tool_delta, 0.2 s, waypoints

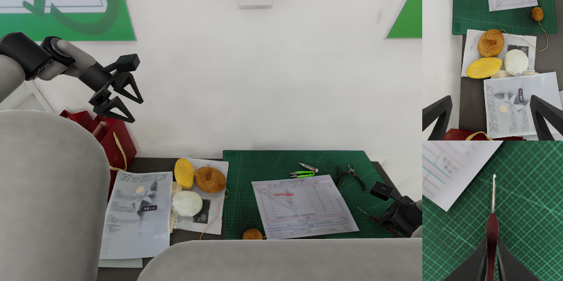R 506 631 264, -18 96 21, 74 -1 67, 9. L -205 327 440, 57 82 -2, -3 0 -100, 79. Base. Camera 678, -1 71 70, 100 2 0

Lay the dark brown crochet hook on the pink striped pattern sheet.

R503497500501500498494 L500500500500500500499
